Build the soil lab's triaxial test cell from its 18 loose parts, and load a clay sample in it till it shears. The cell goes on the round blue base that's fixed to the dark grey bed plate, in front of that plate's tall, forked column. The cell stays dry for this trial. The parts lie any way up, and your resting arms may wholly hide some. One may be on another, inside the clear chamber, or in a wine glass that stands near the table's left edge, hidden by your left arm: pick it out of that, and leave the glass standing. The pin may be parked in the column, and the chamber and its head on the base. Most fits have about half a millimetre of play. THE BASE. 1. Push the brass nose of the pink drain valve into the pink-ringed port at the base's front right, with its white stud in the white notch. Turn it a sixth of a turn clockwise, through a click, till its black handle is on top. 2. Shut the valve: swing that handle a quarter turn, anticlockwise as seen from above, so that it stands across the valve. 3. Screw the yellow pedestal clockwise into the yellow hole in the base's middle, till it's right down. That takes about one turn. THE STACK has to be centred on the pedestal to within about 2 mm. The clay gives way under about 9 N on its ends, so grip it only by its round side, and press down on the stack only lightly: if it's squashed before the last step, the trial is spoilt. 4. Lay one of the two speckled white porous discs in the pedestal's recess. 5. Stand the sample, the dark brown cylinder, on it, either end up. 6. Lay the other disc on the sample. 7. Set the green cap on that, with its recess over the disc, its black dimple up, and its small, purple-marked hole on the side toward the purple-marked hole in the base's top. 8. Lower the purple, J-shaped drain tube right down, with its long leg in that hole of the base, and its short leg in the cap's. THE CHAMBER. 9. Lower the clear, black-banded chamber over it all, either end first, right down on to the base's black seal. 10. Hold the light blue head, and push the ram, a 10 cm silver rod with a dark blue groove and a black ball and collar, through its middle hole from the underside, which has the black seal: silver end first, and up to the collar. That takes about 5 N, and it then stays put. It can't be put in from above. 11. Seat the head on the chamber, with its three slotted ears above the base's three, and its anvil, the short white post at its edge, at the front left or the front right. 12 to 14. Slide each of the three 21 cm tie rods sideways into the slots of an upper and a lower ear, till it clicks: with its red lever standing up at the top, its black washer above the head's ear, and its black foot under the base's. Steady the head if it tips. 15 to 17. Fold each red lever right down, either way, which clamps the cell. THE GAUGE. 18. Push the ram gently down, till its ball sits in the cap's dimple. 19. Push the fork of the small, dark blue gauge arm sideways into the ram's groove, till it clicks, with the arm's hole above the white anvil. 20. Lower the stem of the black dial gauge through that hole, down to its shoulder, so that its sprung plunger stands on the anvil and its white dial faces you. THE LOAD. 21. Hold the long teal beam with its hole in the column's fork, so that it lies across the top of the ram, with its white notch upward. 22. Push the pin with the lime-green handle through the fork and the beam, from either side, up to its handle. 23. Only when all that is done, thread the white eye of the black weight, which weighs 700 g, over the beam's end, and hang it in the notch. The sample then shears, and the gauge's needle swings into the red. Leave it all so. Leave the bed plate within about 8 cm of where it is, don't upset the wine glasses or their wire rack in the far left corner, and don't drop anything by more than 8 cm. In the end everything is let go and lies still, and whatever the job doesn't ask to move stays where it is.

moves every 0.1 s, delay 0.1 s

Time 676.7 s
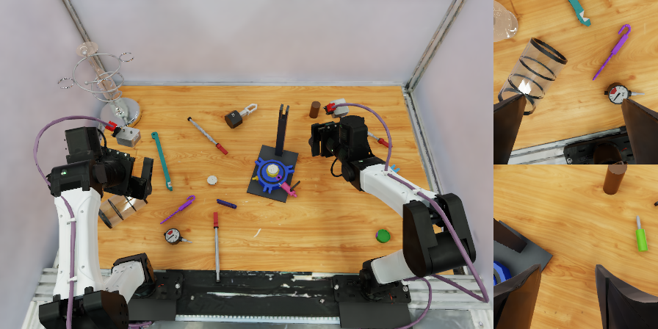C559 R555709398475547584596505526054 L424692351516583554596500472093

R526526543483501493500
R526532541481502491500
R521536539481501491500
R517537540481501491500
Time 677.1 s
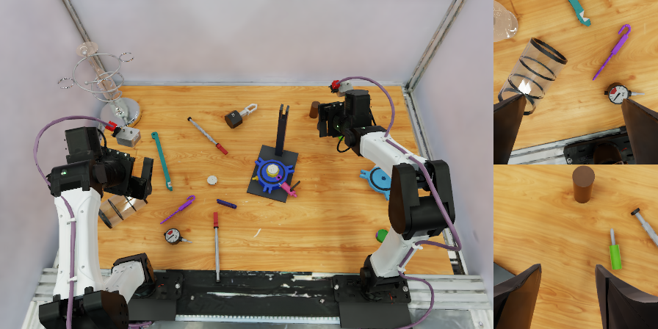C559 R562713414481561577598503522054 L424692351516583554596500472093

R507536539484501493500
R499535539486501495500
R493531533490500497500
R488528529493499498500
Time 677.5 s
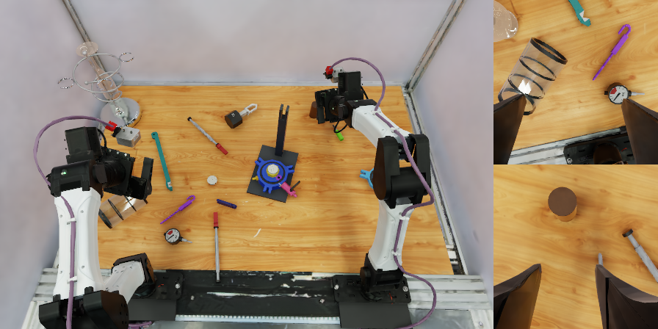C559 R563721429486570570598501520054 L424692351516583554596500472093

R487520523498498500500
R483511522503496501500
R486507515503497502500
R490505511503497501500
